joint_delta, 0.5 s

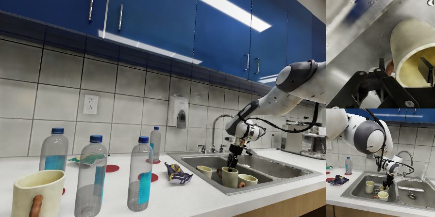R joints -47 54 21 -82 -3 135 -83, 649 -328 -35, 15 21 -97, -76 65 3, 54. Camera 32 441 271, 91 -40 6, -40 -91 8

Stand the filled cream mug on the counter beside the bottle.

R499506500499500521487447
